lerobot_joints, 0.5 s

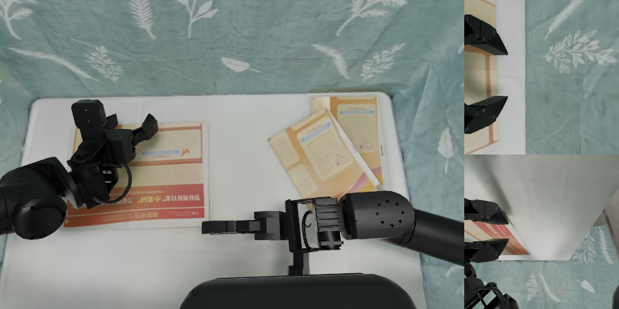R joints -17 -56 63 -128 56 -21 23, 188 74 61, 4 87 -48, 2 48 88, 28. L joints 60 113 17 -131 102 -18 46, 458 259 64, 71 -3 -71, -4 -100 0, 78. Camera 156 29 761, 28 -1 -96, -5 -100 0
{"right_j1.pos": -17.2, "right_j2.pos": -55.9, "right_j3.pos": 62.9, "right_j4.pos": -128.0, "right_j5.pos": 56.2, "right_j6.pos": -21.4, "right_j7.pos": 22.7, "right_grip.pos": 26, "left_j1.pos": 59.9, "left_j2.pos": 113.3, "left_j3.pos": 16.7, "left_j4.pos": -131.4, "left_j5.pos": 102.1, "left_j6.pos": -17.5, "left_j7.pos": 46.1, "left_grip.pos": 73}

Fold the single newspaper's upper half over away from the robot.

{"right_j1.pos": -16.2, "right_j2.pos": -56.9, "right_j3.pos": 63.4, "right_j4.pos": -128.3, "right_j5.pos": 57.5, "right_j6.pos": -21.6, "right_j7.pos": 21.4, "right_grip.pos": 25, "left_j1.pos": 64.1, "left_j2.pos": 115.6, "left_j3.pos": 18.2, "left_j4.pos": -129.7, "left_j5.pos": 101.8, "left_j6.pos": -20.3, "left_j7.pos": 46.2, "left_grip.pos": 72}
